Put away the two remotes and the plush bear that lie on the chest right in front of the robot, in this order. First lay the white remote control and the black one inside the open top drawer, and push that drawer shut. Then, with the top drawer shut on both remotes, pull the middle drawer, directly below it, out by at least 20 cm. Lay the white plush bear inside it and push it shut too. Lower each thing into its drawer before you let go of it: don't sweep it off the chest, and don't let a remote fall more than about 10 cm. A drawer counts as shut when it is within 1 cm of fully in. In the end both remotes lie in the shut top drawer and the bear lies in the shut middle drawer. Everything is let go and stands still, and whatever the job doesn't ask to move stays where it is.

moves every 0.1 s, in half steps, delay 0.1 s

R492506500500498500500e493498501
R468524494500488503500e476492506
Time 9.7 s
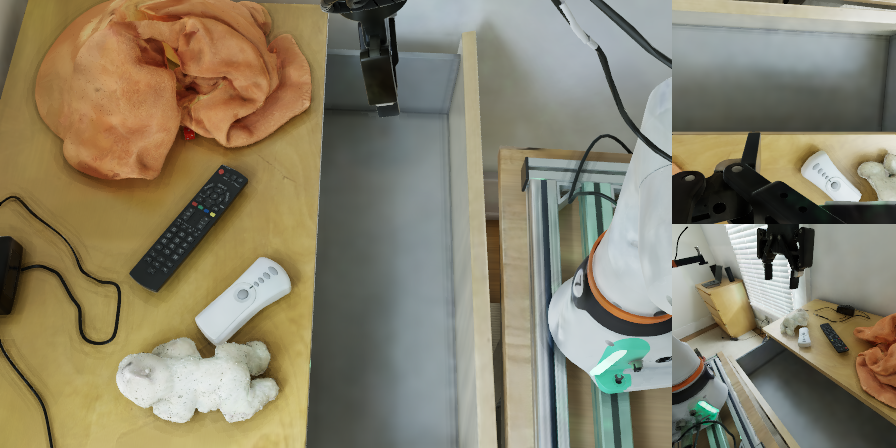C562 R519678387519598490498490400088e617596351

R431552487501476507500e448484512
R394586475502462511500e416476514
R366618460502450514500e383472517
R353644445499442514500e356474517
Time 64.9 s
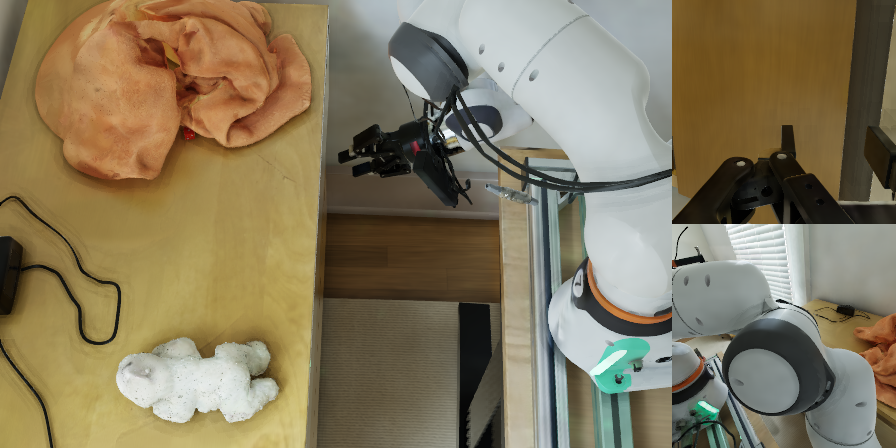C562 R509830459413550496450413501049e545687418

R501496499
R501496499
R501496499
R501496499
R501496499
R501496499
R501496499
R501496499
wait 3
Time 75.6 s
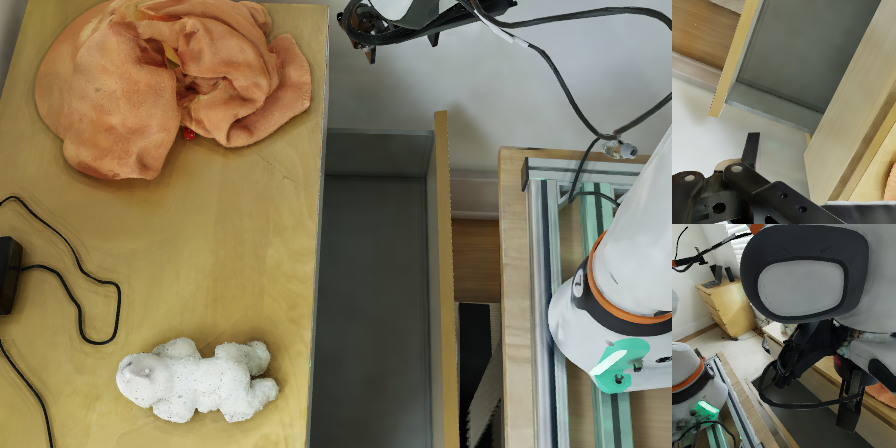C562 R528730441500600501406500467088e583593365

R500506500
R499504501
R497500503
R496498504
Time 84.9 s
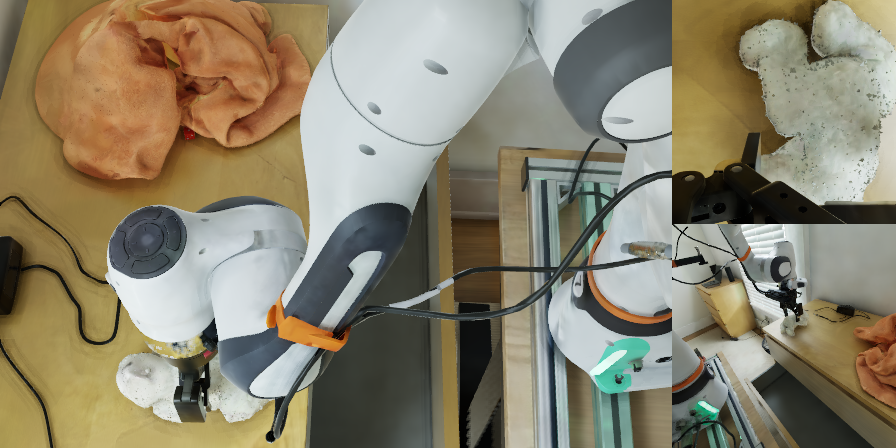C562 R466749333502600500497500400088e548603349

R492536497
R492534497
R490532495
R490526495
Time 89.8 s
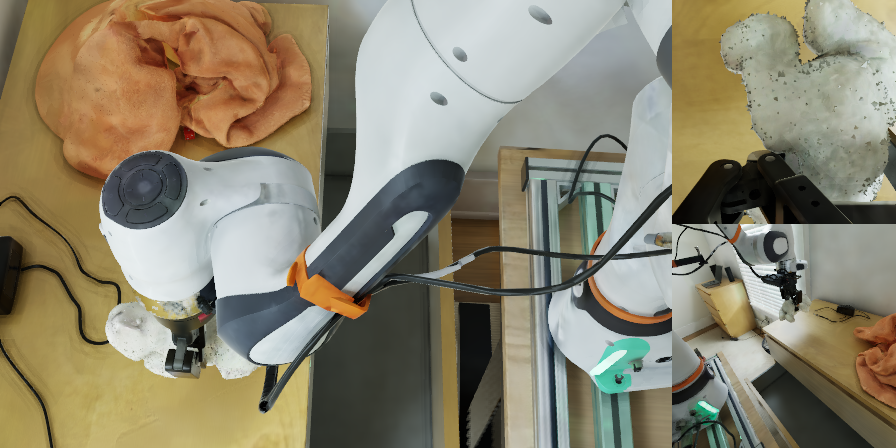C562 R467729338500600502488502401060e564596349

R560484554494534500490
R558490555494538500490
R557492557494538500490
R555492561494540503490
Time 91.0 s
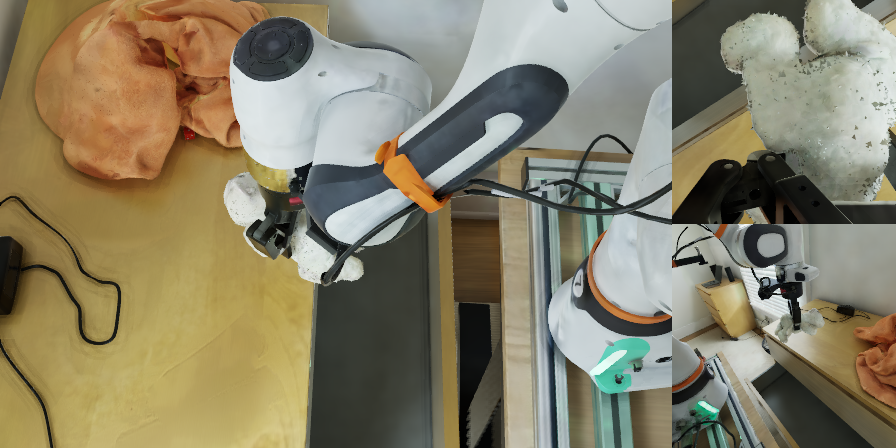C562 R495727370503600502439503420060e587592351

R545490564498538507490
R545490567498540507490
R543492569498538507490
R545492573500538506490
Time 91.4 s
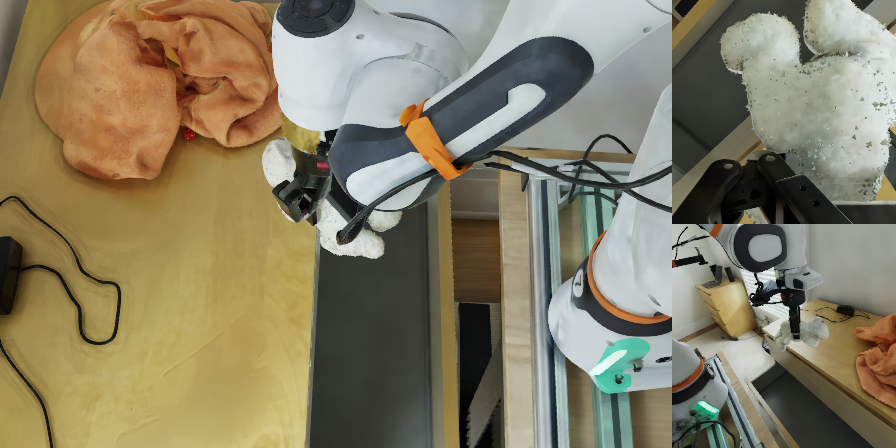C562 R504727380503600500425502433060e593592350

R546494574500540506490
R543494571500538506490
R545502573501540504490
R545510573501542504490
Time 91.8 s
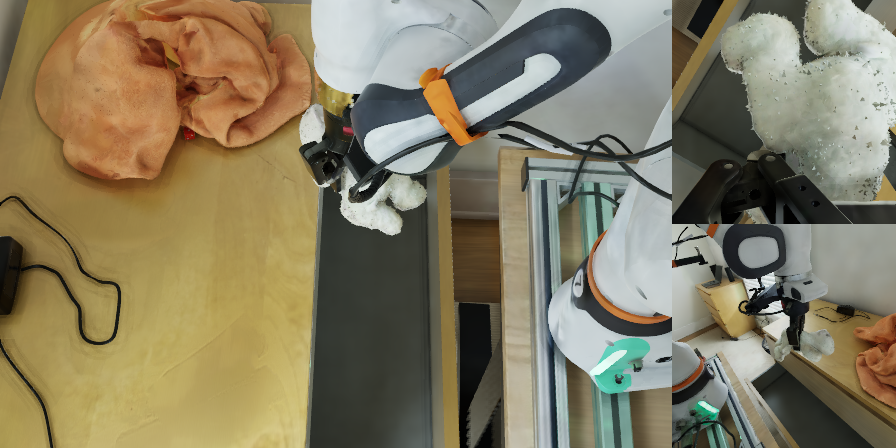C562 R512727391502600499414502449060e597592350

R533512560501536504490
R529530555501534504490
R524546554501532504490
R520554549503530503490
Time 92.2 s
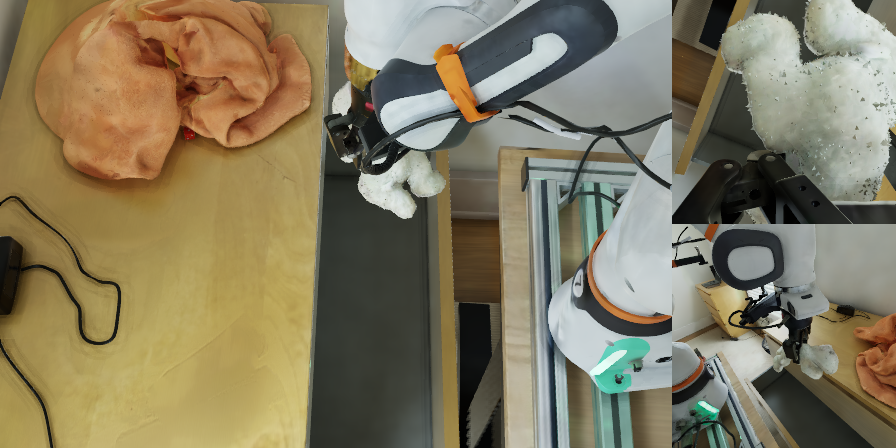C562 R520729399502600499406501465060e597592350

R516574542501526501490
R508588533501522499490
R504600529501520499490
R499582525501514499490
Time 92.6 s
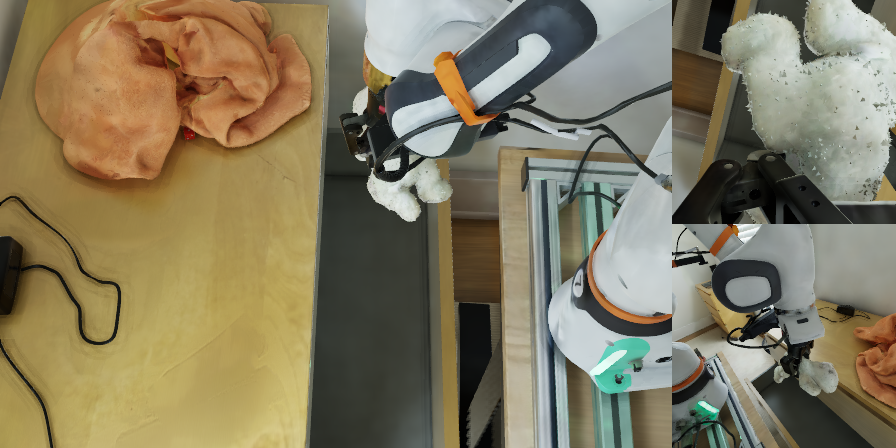C562 R524739403500600500403500477060e590592354

R496586522501514499490
R493590522500516500490
R492600521500518500490
R493584520500516500490
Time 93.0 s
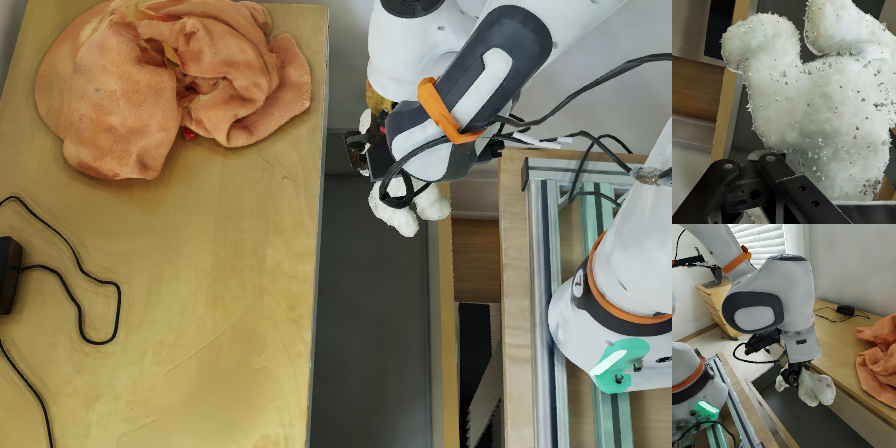C562 R525750403501600500401501483060e578593361

R492590518500514497490
R488594519501514499490
R484604518500518500490
R484588518500514500490
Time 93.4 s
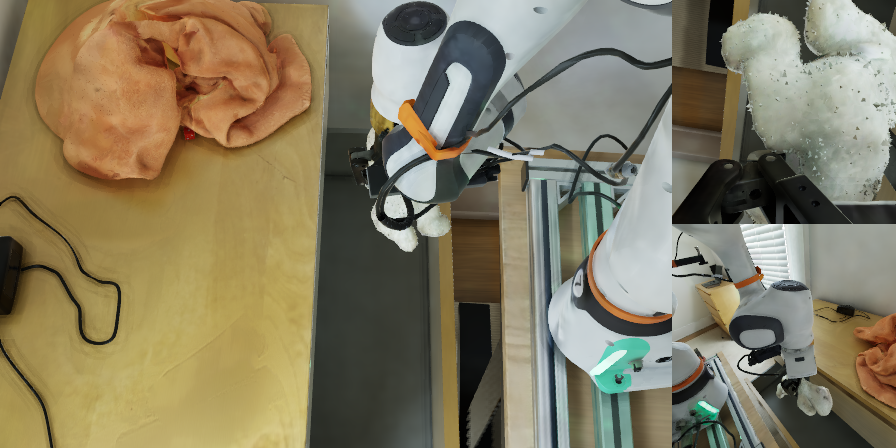C562 R527761403501600500401501490060e566598369

R488596519500514500490
R488600522501516499490
R489610521501518499490
R489594518501516499490
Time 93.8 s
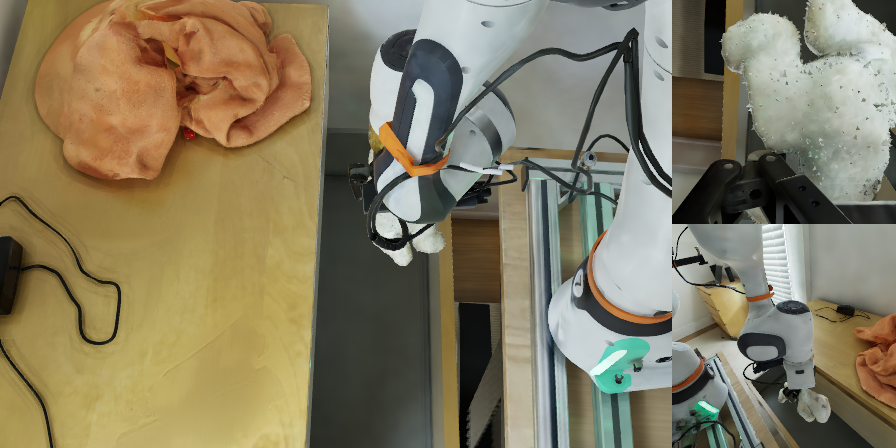C562 R527772403502600499400502495060e554605378

R489600518500512500490
R489604518501510501490
R491614519501508501490
R492596518503508500490
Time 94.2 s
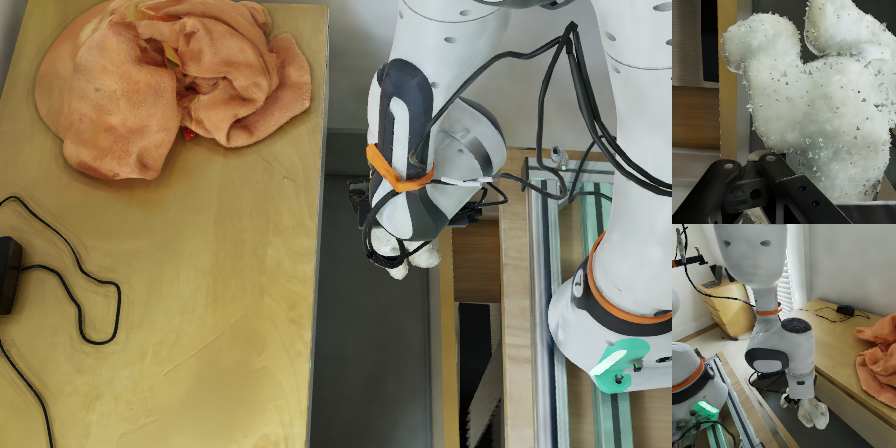C562 R527783404502600499400502499060e545615386

R491602517503506500490
R489606515
R489614515
R492598515
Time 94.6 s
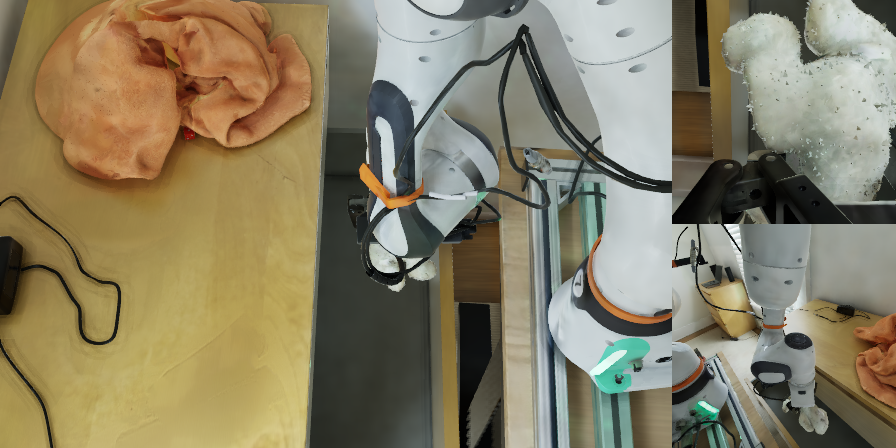C562 R527795404502600499400502500059e537627392

R494604517
R494608517
R494616517
R495598515
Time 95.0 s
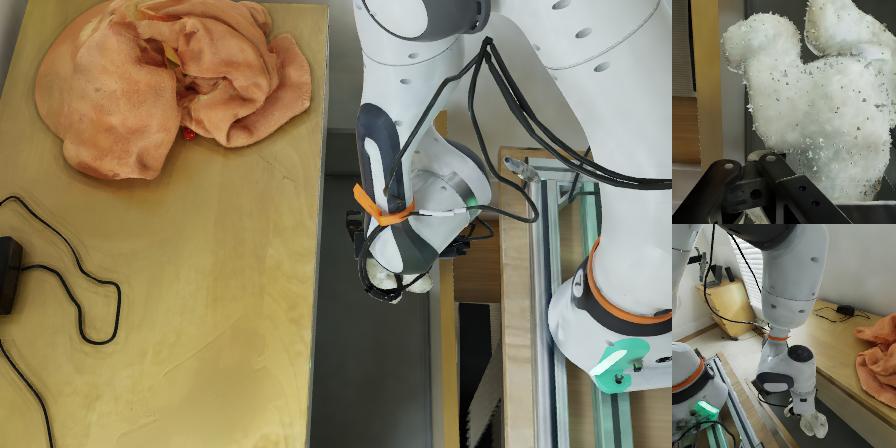C562 R527807404503600499400503500059e532639397

R498602515
R498608515
R496616517
R498598515
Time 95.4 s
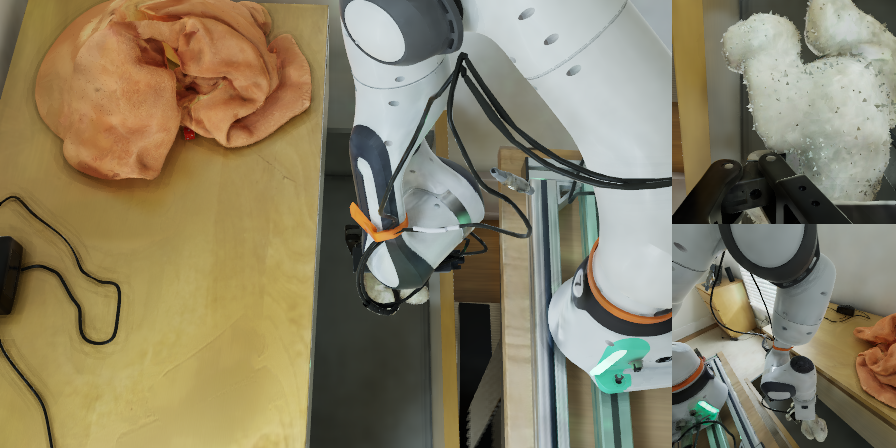C562 R526818404503600499400503501059e529651400

R498604515
R499608514
R499616514
R499598514
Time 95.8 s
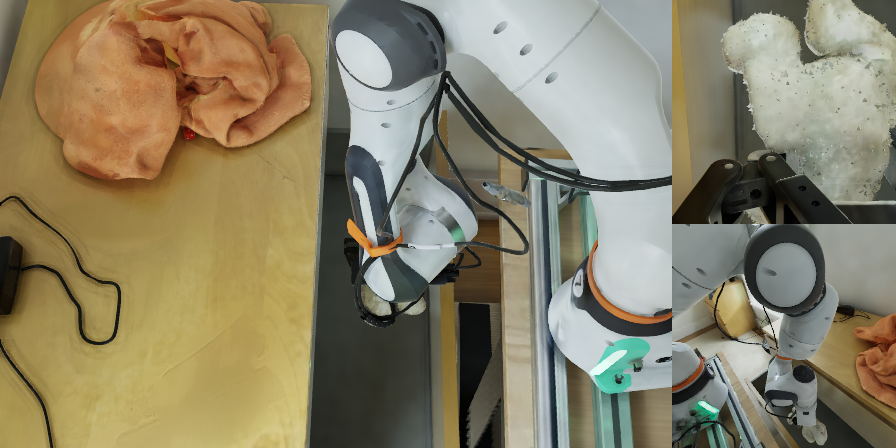C562 R526830404503600498400503501059e527663402

R501604513
R501608513
R501618513
R504598513
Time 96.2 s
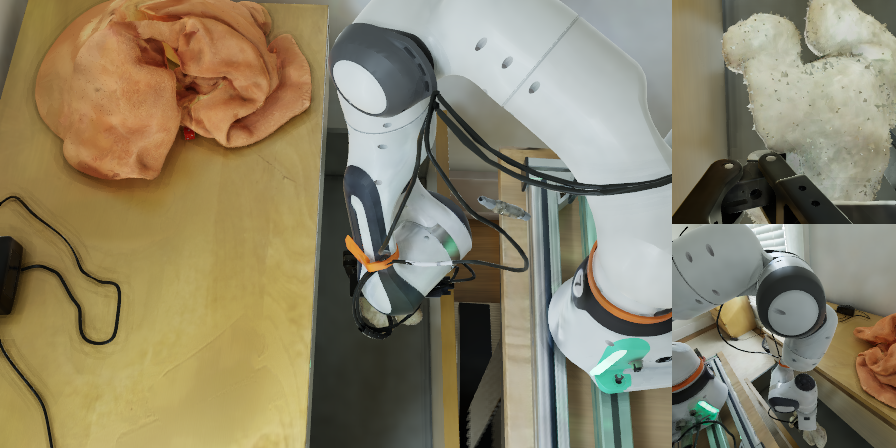C562 R526842404503600498400503501059e526675402

R505600512
R505594512
R504590513
R505584512
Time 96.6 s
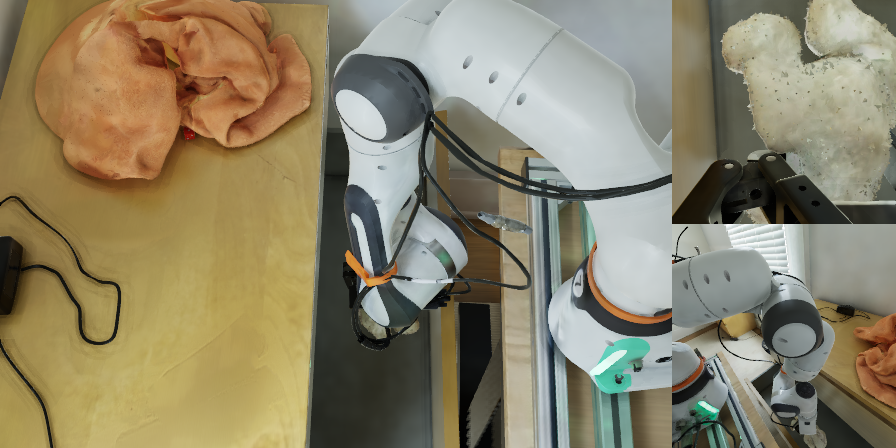C562 R525853404502600499400502502059e527686402

R507570510
R508562509
R508554509
R510550508
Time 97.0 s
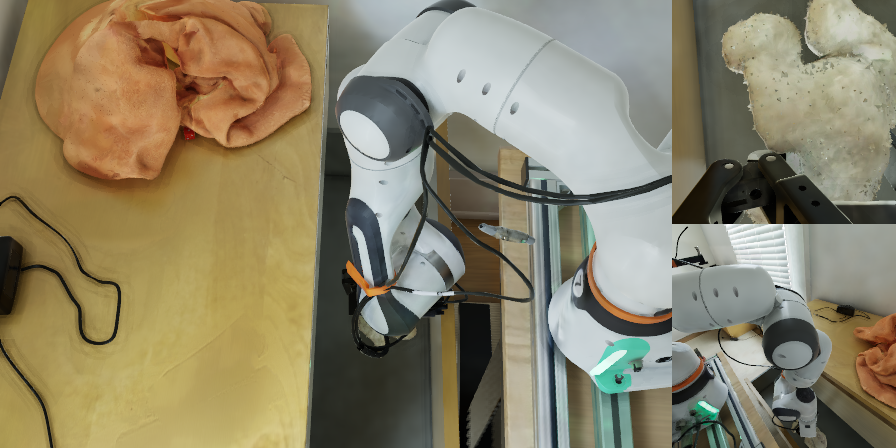C562 R525860405501600499400501502059e528693401

R511546506
R511544506
R513544505
R513542505
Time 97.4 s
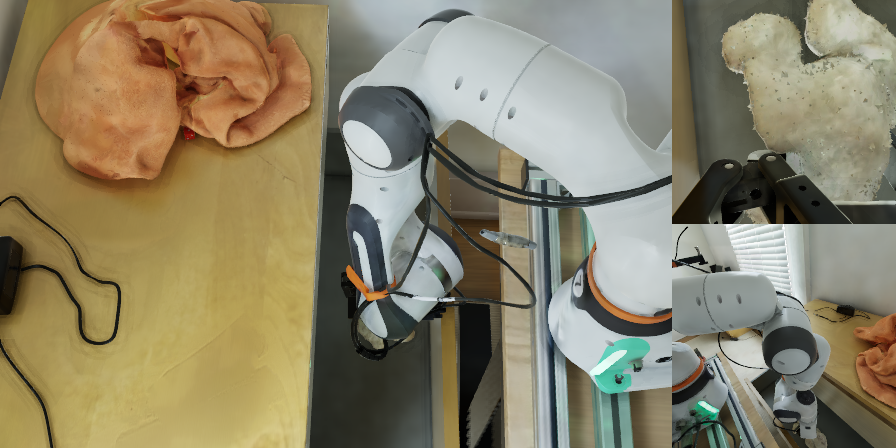C562 R525864405501600500400501502059e529697400

R513536505
R513530505
R514526503
R514522503
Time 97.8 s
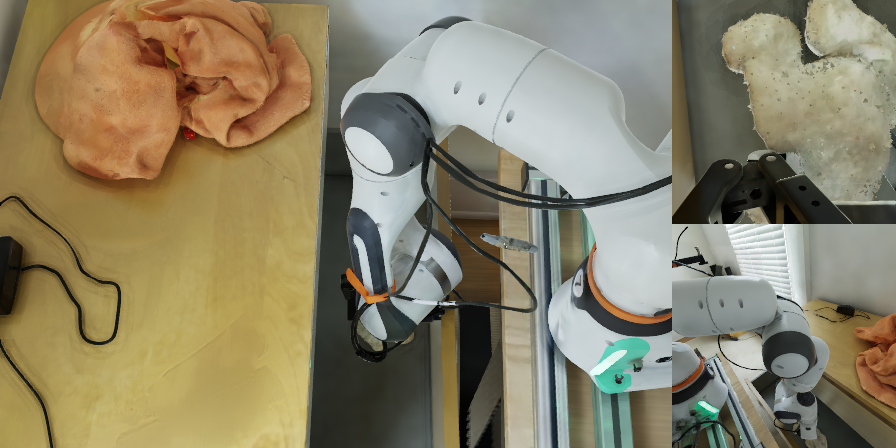C562 R525866405501600500400501502059e530699400

R513518505
R511514506
R508508506
R504502504
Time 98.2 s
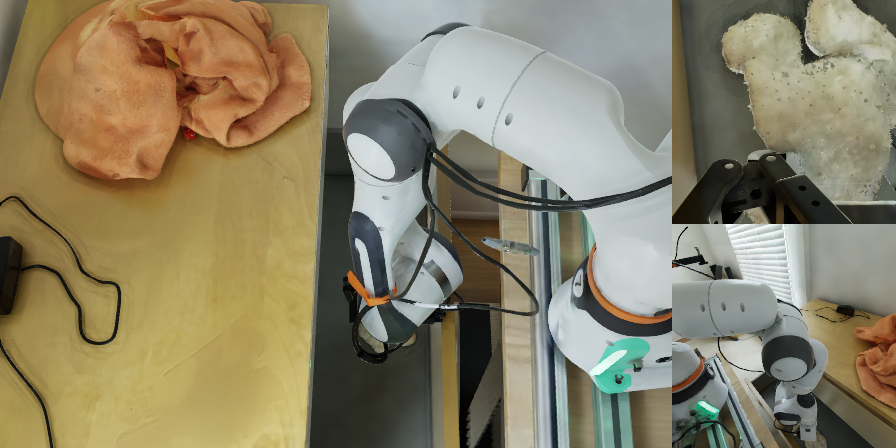C562 R526868405501600499400501502059e530701399

hold
hold
hold
hold
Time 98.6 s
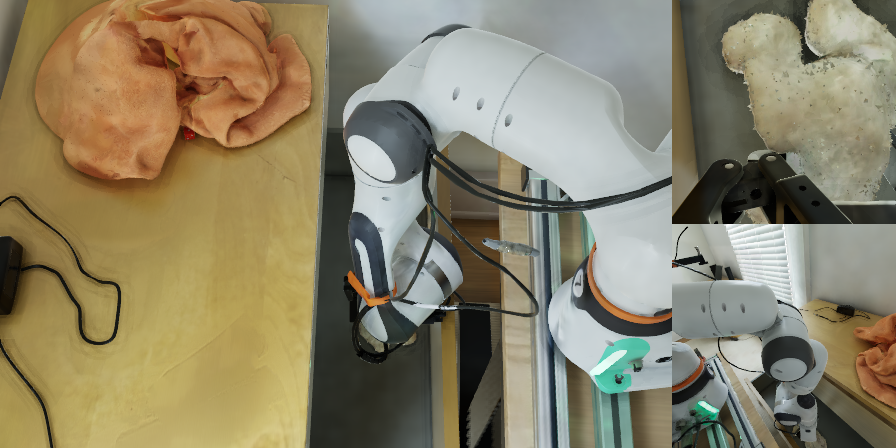C562 R526869406502600500400502503059e531702399

hold
hold
hold
hold
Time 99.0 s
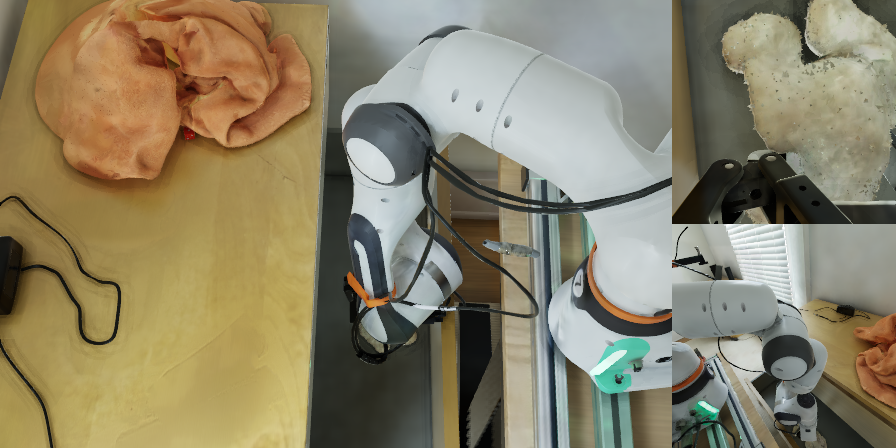C562 R526869406502600500400502502059e530702399

R501498499499500499522
R501498499499500499522
R501498499500500500522
R500496500500500500516
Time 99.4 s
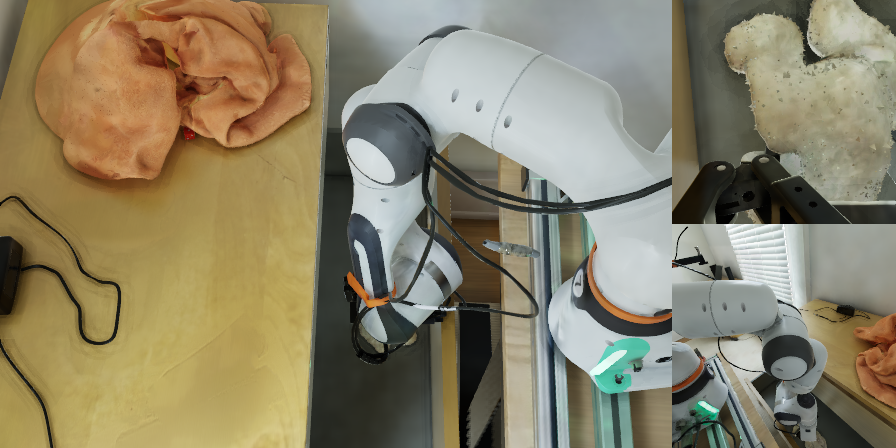C562 R526869405502600500400502502070e530702399

R499496501500500500506
hold
hold
hold
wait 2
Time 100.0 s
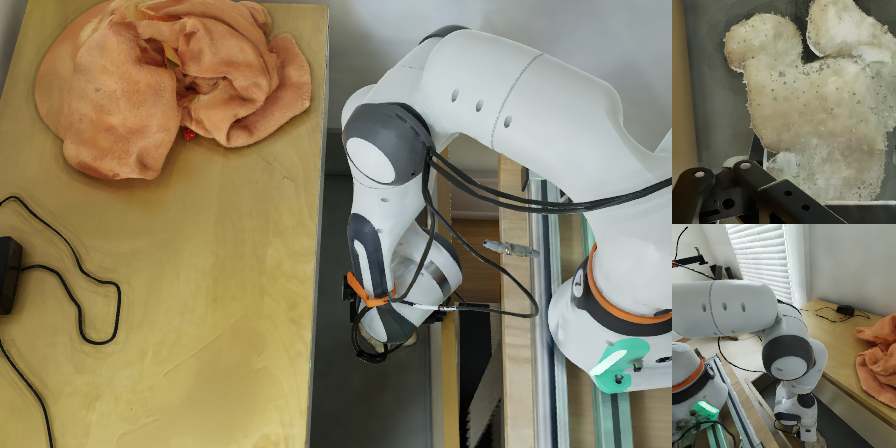C562 R526869406502600500400502502081e530701399

hold
hold
R503472497
R501444499
R500402500
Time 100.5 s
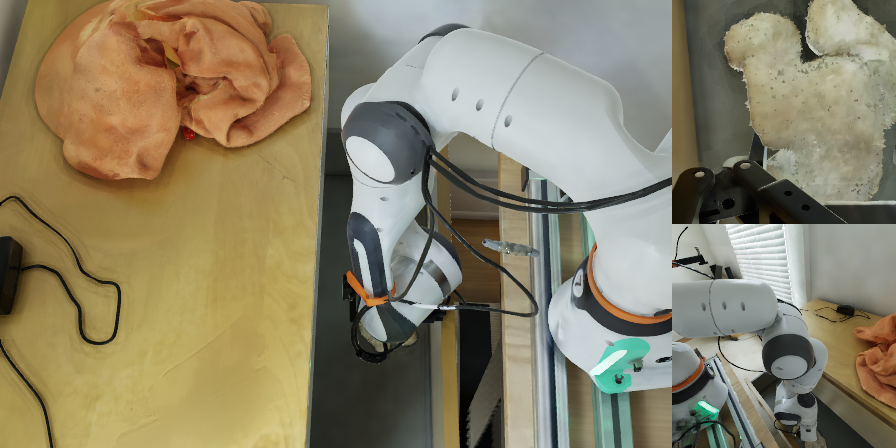C562 R526868405503600500400503502081e530699399

R499366501
R501342513
R506330522
R513340550500500497481
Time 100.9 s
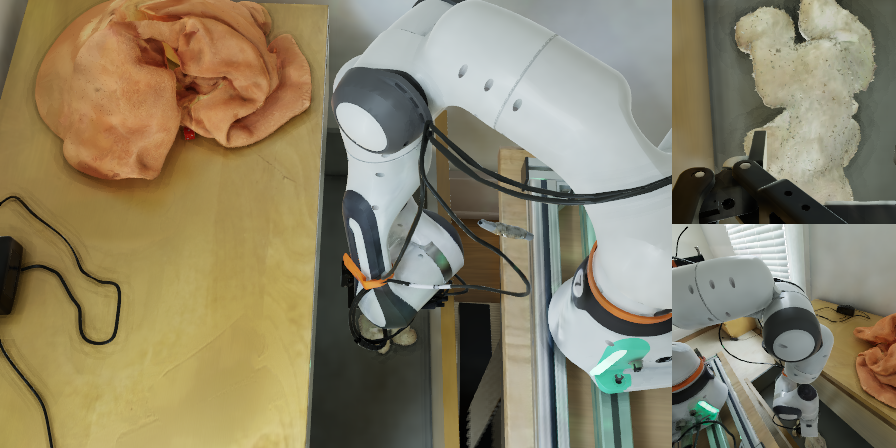C562 R526853407503600500400503502081e527686401

R520354576499502493481
R526374600496502490468
R524390616495502488479
R522402623495500488472
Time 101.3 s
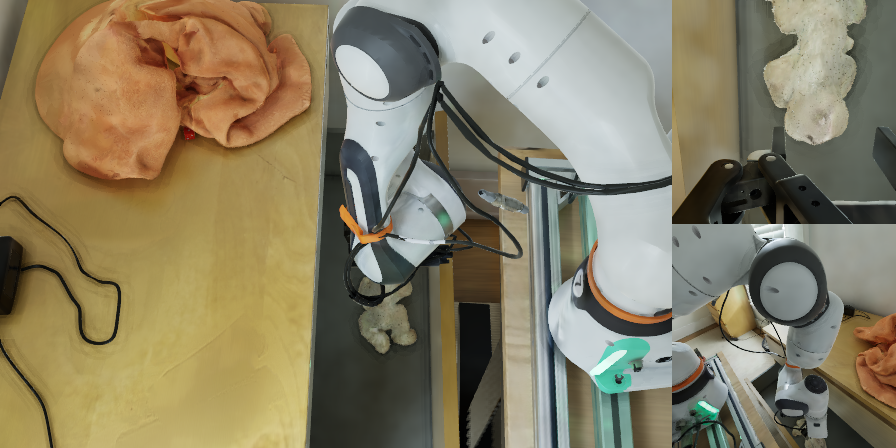C562 R528833419508600501400508502054e528665403

R519410626495500488482
R518414624496498487469
R515418627498498489477
R514422631498498489471
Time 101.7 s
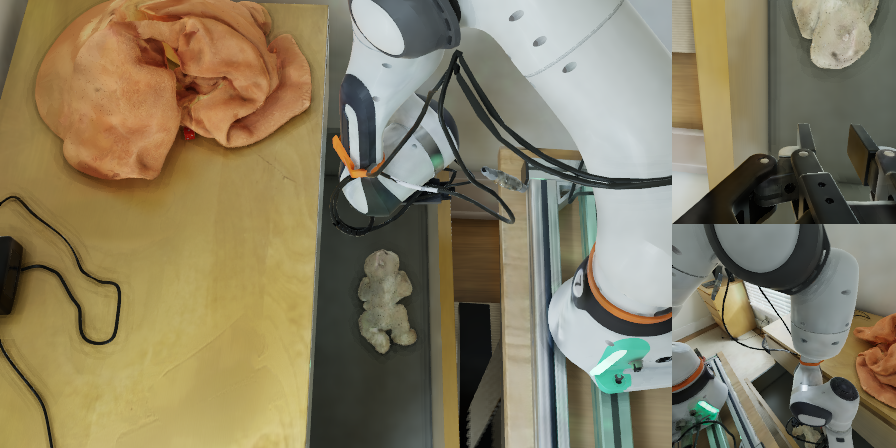C562 R532819437515599500401515503024e533651405

R513424634498498489481
R508450598499496493484
R503474562499496496491
R500496530
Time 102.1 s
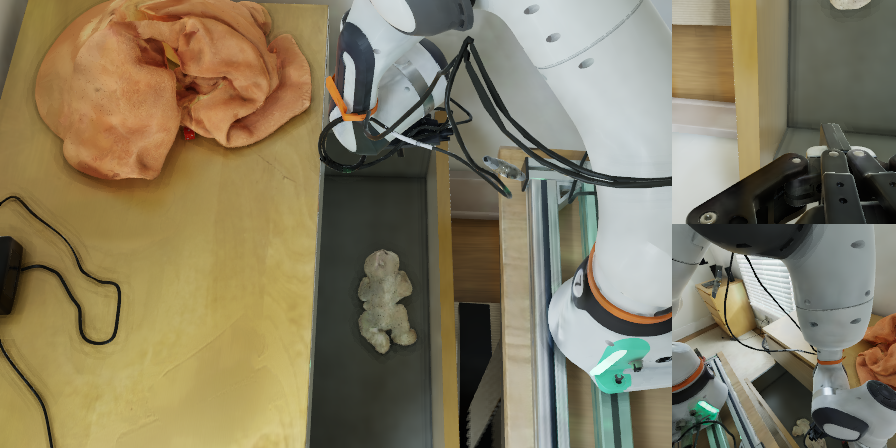C562 R534808453521598499402521504000e536644405

R501508516
R499510514
R498510515
R499510514
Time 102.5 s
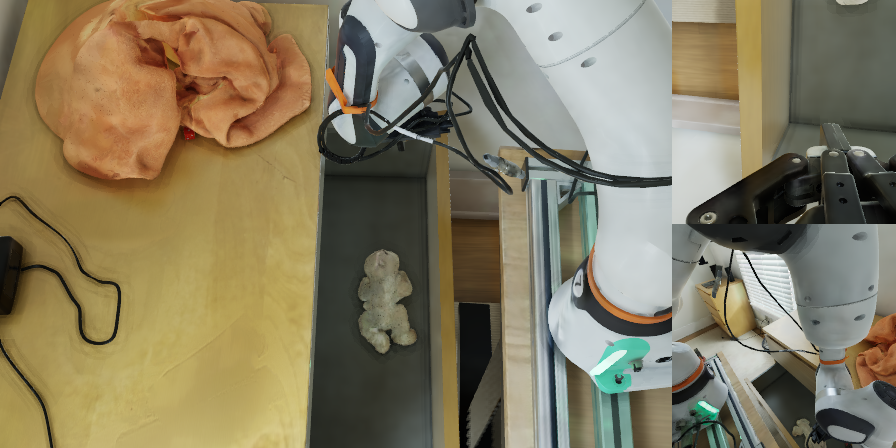C562 R534807454522598499402522503000e536643405

R499510514
R500510508
R497508503
R496506498
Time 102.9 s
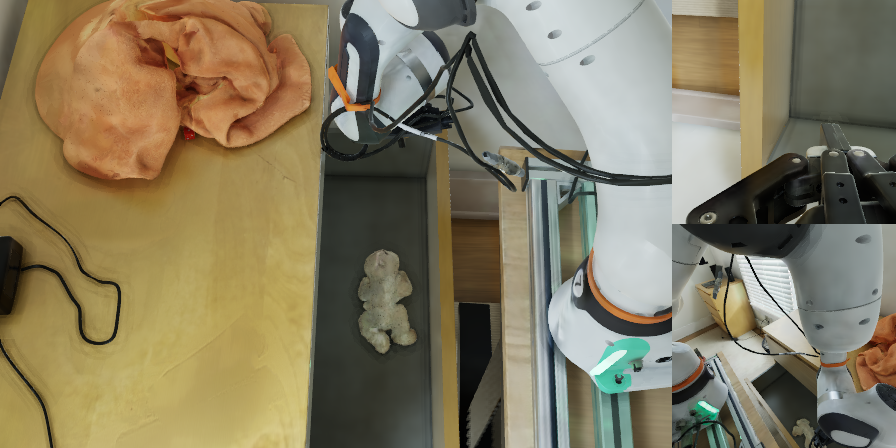C562 R534807457522598499402522501000e537644406

R494502497
R497500497
hold
hold
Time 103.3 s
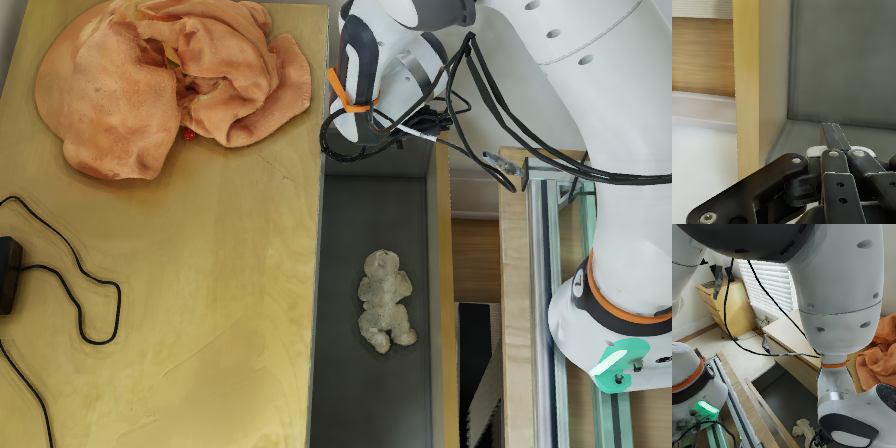C562 R534808456521598499402521502000e537645406

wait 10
R507498499e500498500
R523504501497502497500e499504501
R545510502493502493500e497512503
R568518503488504490500e493522504
R588526501482506489500e488536505
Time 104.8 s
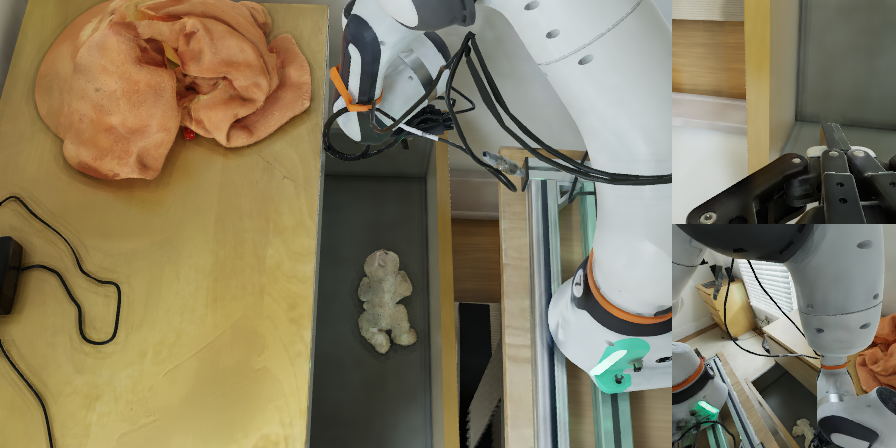C562 R537808456524597497403524503000e537645407

R598534500478506490500e483548505
R598538500476506492500e479558503
R591542499475506496500e474568502
R578542497474504502500e472572499
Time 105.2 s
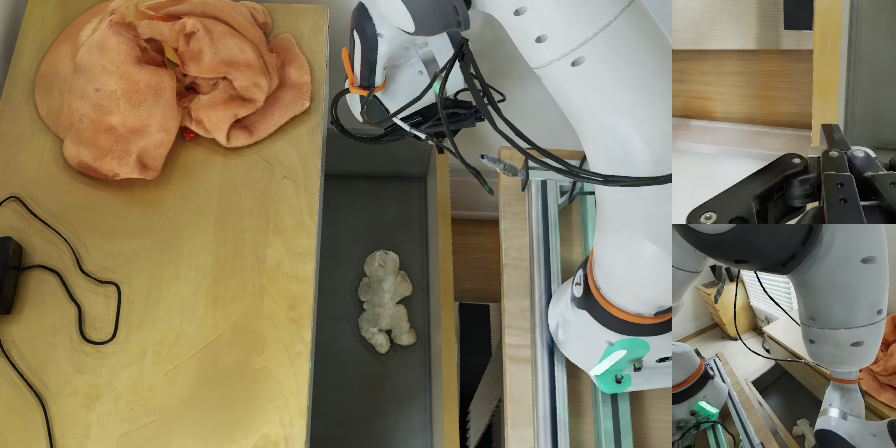C562 R554811455528595485404529505000e537649408

R562542497474504507500e469576496
R547540501478502515500e471578494
R528540507483500520500e472576493
R512538516487496525500e473574492
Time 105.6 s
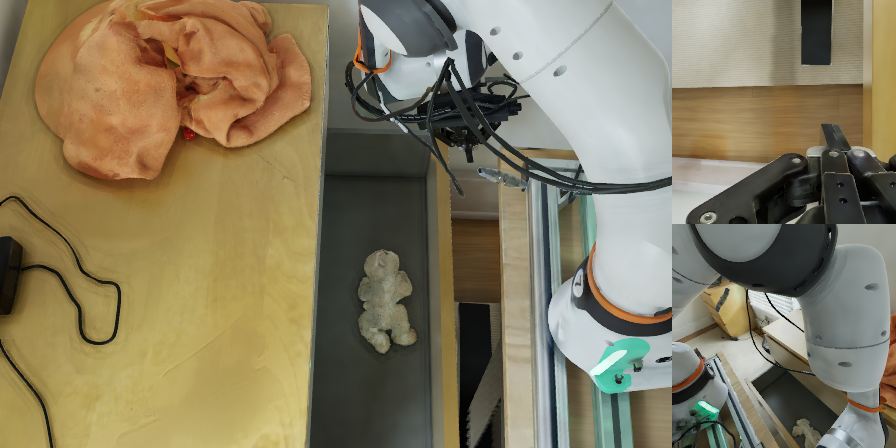C562 R566815453523593471404526507000e535657409

R498536521492494527500e478570490
R489532526497492527500e479564489
R482530530500490527500e481558488
R480526529502490523500e482550489
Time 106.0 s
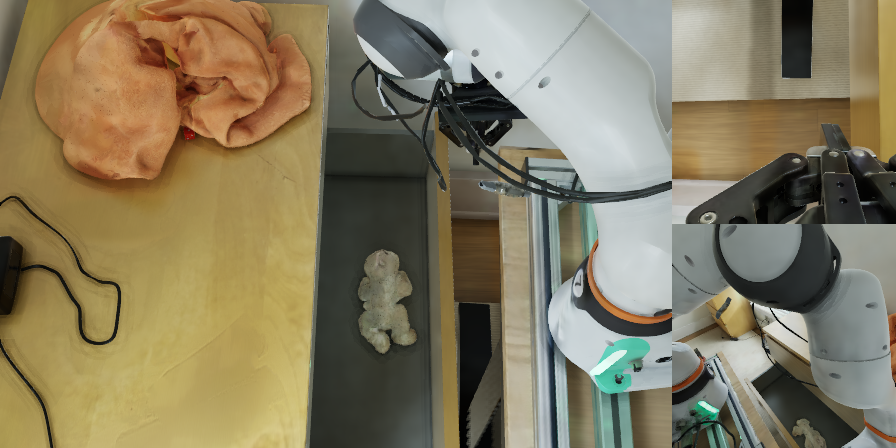C562 R568818454511593465401514506000e533664409

R482520525503490516500e485540489
R483516520504492510500e488530490
R485514513505494506500
R487512512504496504500
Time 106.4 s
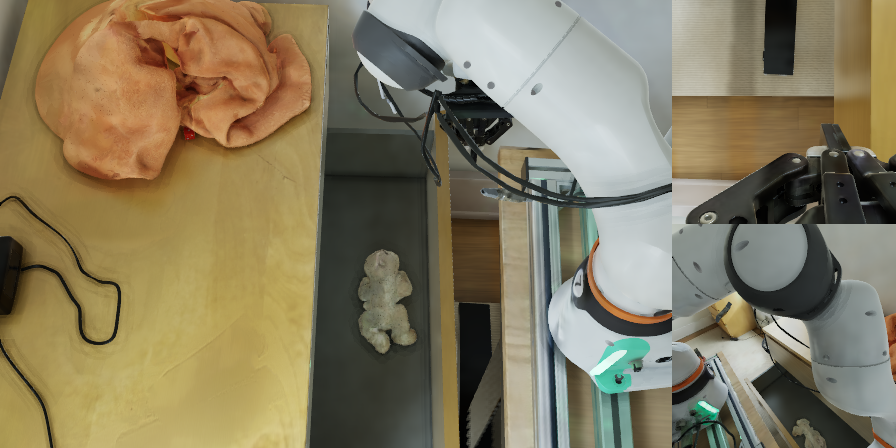C562 R567820456505594465400507504000e533667409

R488510511503496503500
R491508511
R492508510
R497508506
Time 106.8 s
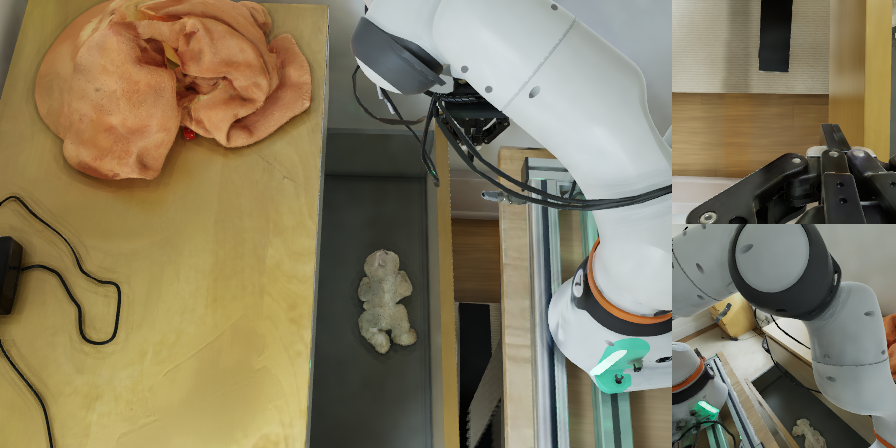C562 R565820457504594466400506503000e532668408

R500506503
hold
hold
hold
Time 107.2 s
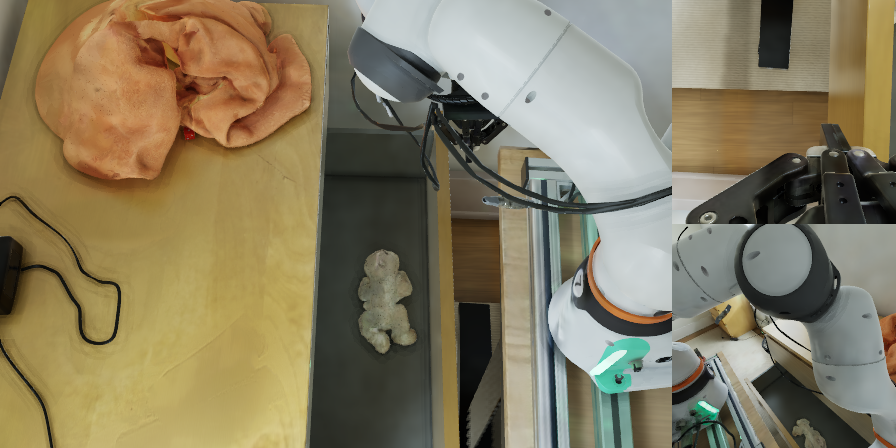C562 R565822457505594467400506502000e531670407

R499496499
R499496499
R499496499
R499496499
R499496499
R499496499
R499496499
R499496499
R499498499
R499498499
R499498499
R499498499
R499498499
R499498499
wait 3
R499516499502500496500
R499532499500500492500
R497554500500500492500
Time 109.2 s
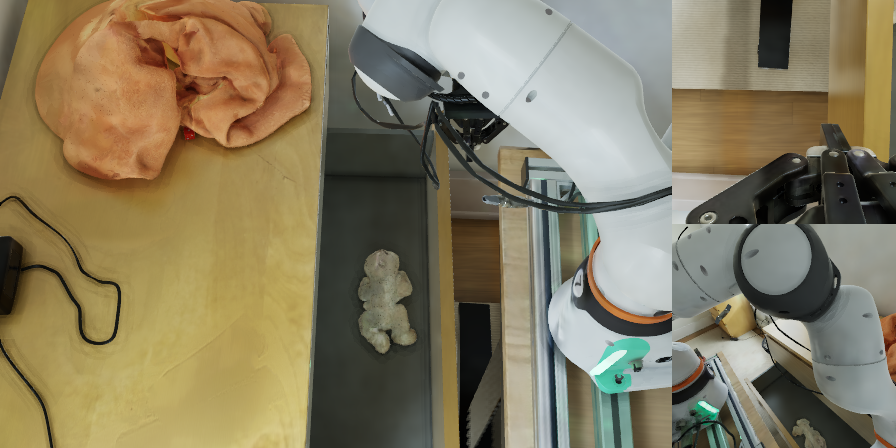C562 R565821457504594466400505502000e531670408

R498572504502500493500
R501578510502498509500
R502578514504498526500
R501570518505500536500
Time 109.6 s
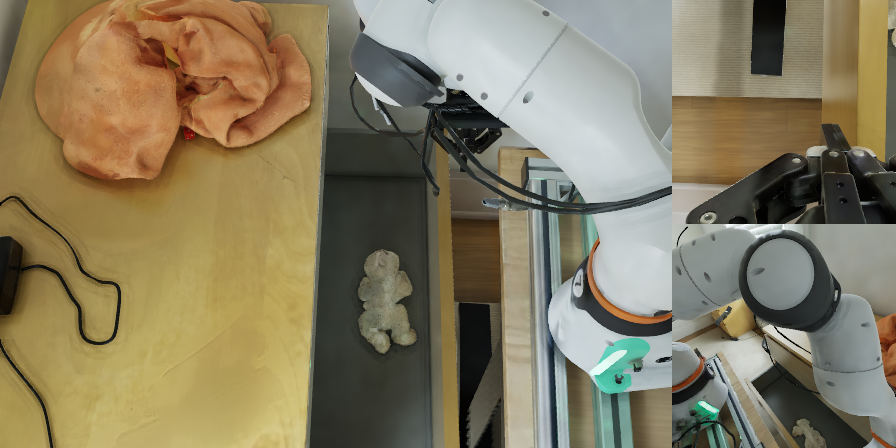C562 R563827455502594465400503502000e533673409

R500558521505500538500
R496544522506500527500
R489532518505498514500
R481526509504496504500
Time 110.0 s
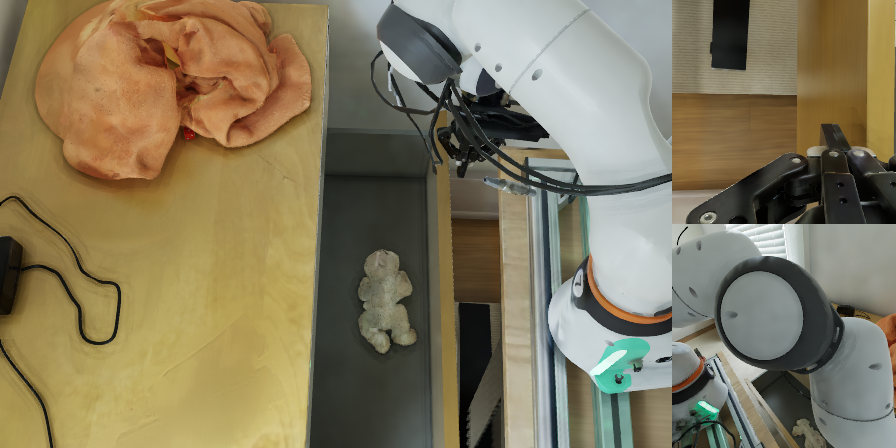C562 R563833456485593466401485504000e541675416

R476522503
R476522500e492516494
R482520501e492516494
R476520500
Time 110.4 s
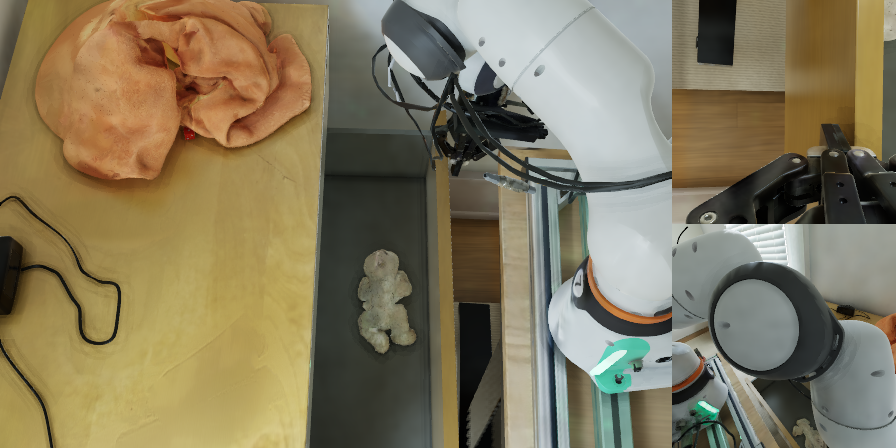C562 R560833457482593467402482503000e542676417

R469520501501498499500
R455520501501498501500
R445520502501498504500
R429520502501500507500
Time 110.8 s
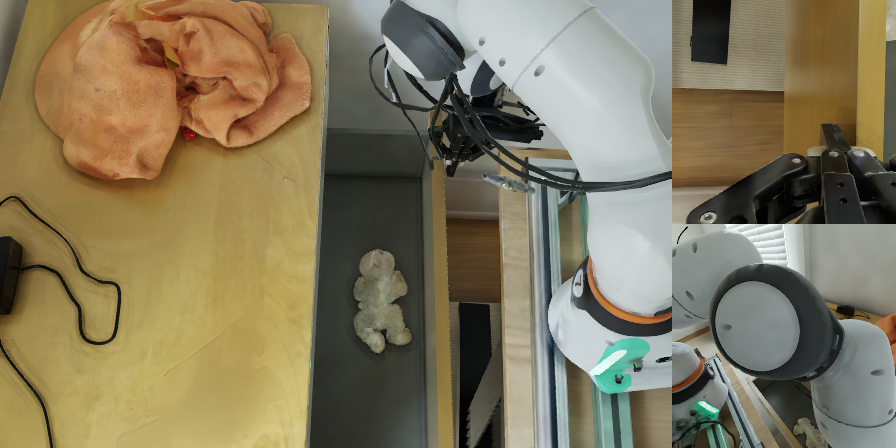C562 R557834457482593467402481502000e542676417

R418520502501500513500
R404520504502502517500
R392520503502502520500
R384520503500502524500
